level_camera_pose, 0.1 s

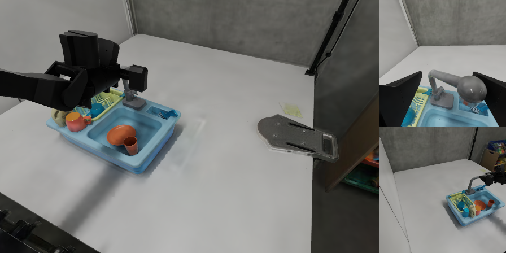R -186 295 533, 18 28 94, 97 10 -22, 85. Camera 576, 1 71 71, 100 -1 0
R453574383518528594597510478085

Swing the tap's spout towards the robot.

R451574382519528594597510478086
